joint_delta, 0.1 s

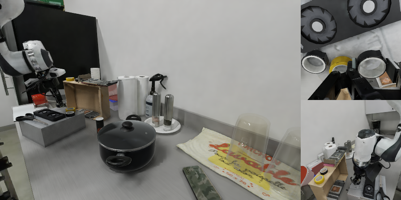R joints 22 31 10 -126 -47 163 78, 477 330 141, 22 1 -97, 3 100 2, 46. Camera 270 -605 441, 68 67 -30, 71 -70 3

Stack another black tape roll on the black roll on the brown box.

R460425587528627375417460
